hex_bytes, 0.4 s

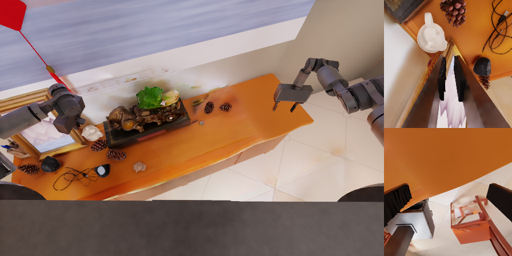R 537 868 638, -1 99 -13, 100 0 -7, 96. L -590 810 483, -29 96 4, -16 -1 -99, 10. Base. Camera 1036, 0 86 51, 100 0 0

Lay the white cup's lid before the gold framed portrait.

80080080080080080000080974F90579F83CA16D63800800800
